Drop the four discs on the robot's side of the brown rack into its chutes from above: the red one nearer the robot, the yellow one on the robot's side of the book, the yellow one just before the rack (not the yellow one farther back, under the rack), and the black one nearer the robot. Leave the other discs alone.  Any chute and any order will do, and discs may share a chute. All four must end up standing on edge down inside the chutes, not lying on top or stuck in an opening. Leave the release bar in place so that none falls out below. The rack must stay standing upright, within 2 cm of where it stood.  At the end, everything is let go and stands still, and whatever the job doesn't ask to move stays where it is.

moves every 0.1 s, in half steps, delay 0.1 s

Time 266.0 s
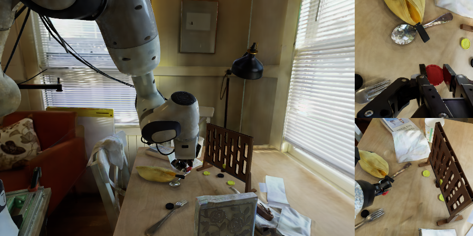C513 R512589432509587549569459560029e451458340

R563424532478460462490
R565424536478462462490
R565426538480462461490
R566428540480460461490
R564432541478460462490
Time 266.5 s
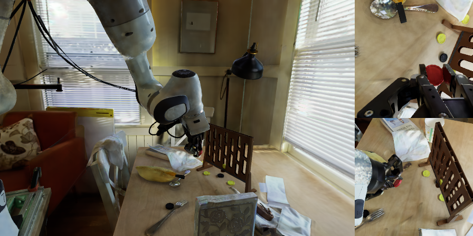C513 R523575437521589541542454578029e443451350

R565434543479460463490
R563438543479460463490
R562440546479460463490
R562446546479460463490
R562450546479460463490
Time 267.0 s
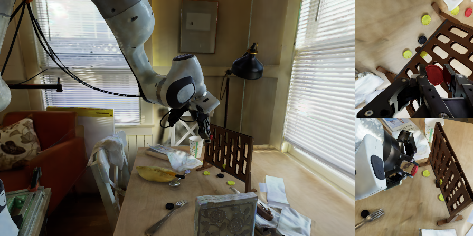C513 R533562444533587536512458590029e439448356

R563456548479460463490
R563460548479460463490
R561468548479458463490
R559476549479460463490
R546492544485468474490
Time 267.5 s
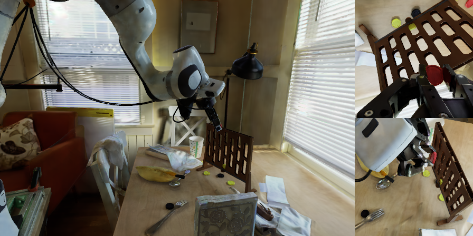C513 R543551449545583533482472594029e438449361

R542502545487468473490
R543510547489468472490
R540514544490470476490
R535518544490472476490
R533518543491472478490
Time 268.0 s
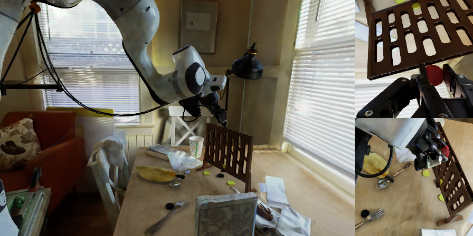C513 R549549452553578534464485592029e439450365

R530518542491474478490
R527518541492474480490
R525524540492476480490
R521528537492476480490
R519530535493480483490
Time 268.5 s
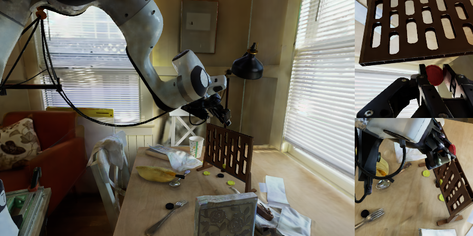C513 R553549454558574536452495588029e440453368

R514526533495484489490
R511522532500488494490
R508518531500490496490
R508516529500492496490
R507516527500492496490
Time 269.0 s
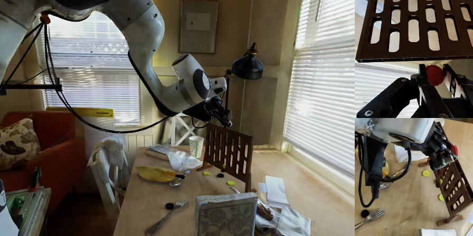C513 R554550455559572536448499586029e441455371

R507518527500492496490
R505518524499494498490
R505514517
R506506508
R503498503
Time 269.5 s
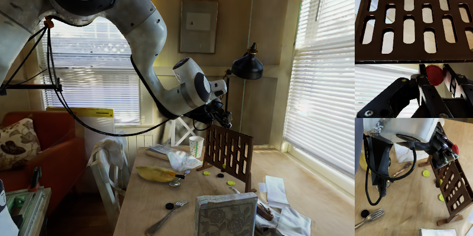C513 R554553458559571538446500584029e443457372

R500494500
R497494497
R497496497
R494498496
R494498496
R494498496
R494498496
R496498495
R496498495
R496500495
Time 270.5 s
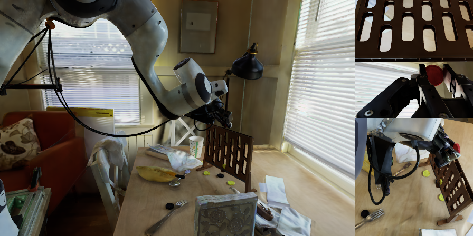C513 R555553459559571539445500584029e443458373

R496500495
R496502495
R497504497
R497504497
R499506498
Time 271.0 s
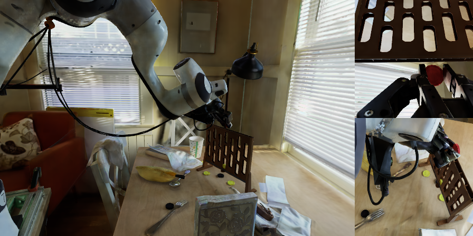C513 R555553459559571539445500584029e443457373

R499506498
R500506500
R500506500
R502506499
R503506501
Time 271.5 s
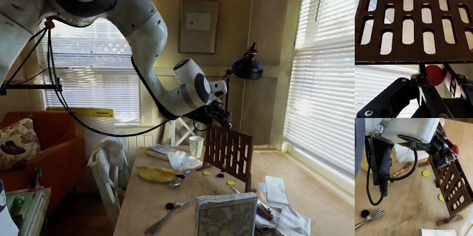C513 R554553459559571538445500584029e443457372

R503506501
R503506501
R503508501
R504510500
R504512500
R505510502
R506508504
R506506504
R506506504
R506506504
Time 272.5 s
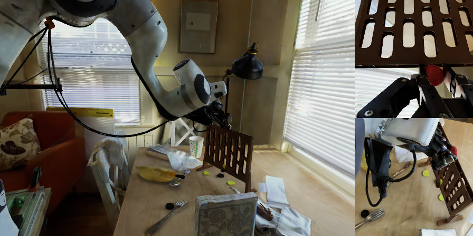C513 R554554458558572538446500584029e443457373

R505506507
R503506507
R503506507
R505504507
R504504505
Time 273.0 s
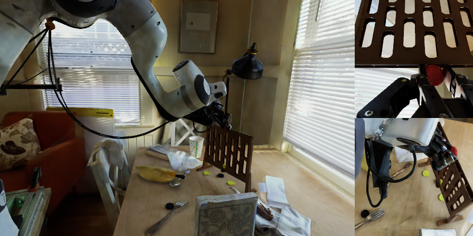C513 R554555458559571538445501583029e443458374

R504504505
R504504505
R503504503
R503504501
hold
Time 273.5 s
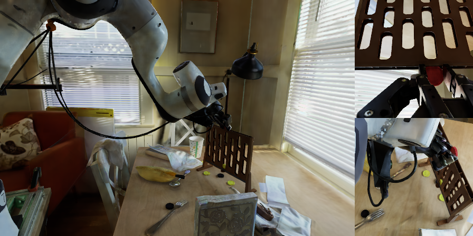C513 R554556459559571538445500584029e443458374

R502492499
R502492499
R501494497
R499496498
R498498496
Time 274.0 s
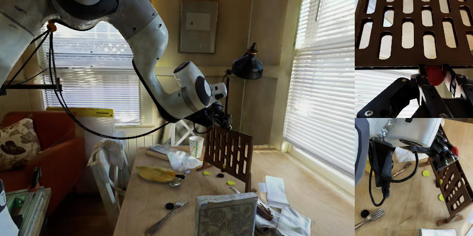C513 R555555459559571538445500584029e443459374

R498498496
R498498496
R498498496500500500522
R498498496500500500522
R498498496500500500522
R497498499500500500515
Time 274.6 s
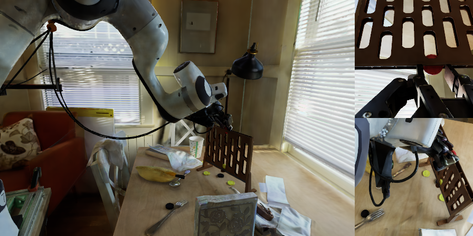C513 R555555459559571538446500584040e443459374

R497498499500500500506
R497498499
R497498499
R497498499
R497498499
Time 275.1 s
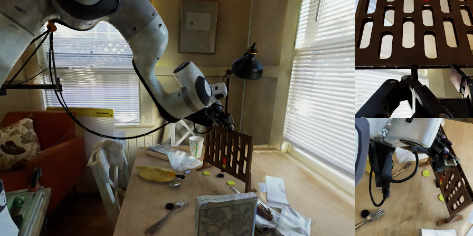C513 R555555459559571538446500584050e443459374

hold
hold
hold
R497500497
R497500497
R497500499
R497500499
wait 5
R489494494
R479488487
R469482482505504502500
R464480480509510507500
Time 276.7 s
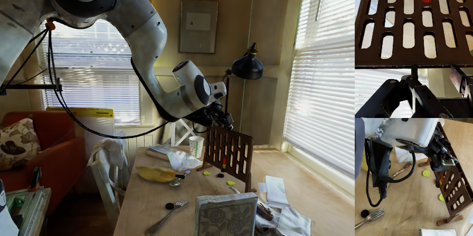C513 R554554458559571538446500584050e442457374

R459484480516522513500
R460488482523530519500
R462494485529536523500
R463500489530536525500
R467508492531538524500
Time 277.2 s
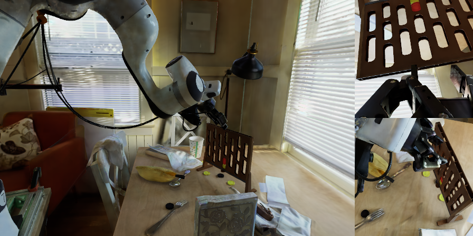C513 R547552455558572538460485590050e437452373

R472512494531538524500
R473518498532538526500
R477522501532538526500
R480524504532540526500
R480528508531540524500
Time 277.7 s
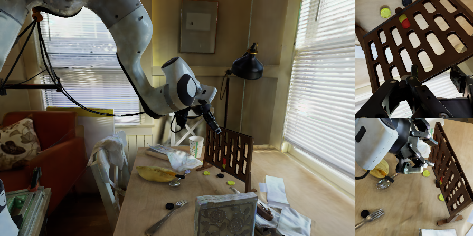C513 R543555453556574538487463592050e434451374

R479530513531538524500
R482532514531538524500
R486536512531538524500
R490540513531540524500
R492546518533538523500
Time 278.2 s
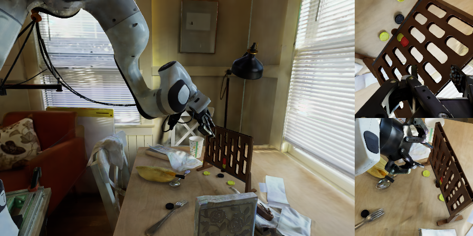C513 R538559453554576538517447583050e433451376

R492550523534538525500
R493554525534538525500
R495554524534540525500
R498554522533540523500
R500554522533540523500
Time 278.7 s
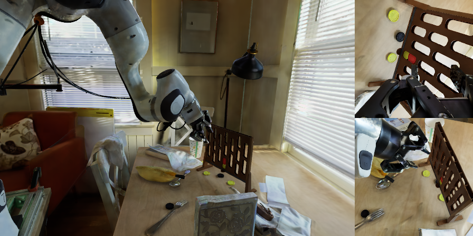C513 R535566455551576539545437564050e434453378

R501554523534540525500
R501556523534540525500
R505554524536540524500
R508554525535540522500
R511556526536540524500
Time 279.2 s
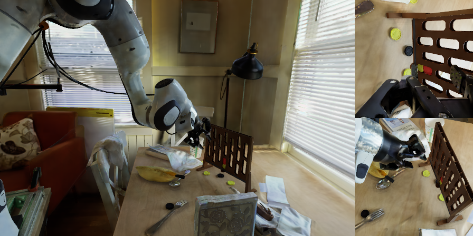C513 R532575457549577541568437538050e438457380

R511556528536542524500
R514556529536542524500
R517556530536542524500
R517558532536542524500
R519558531536542524500
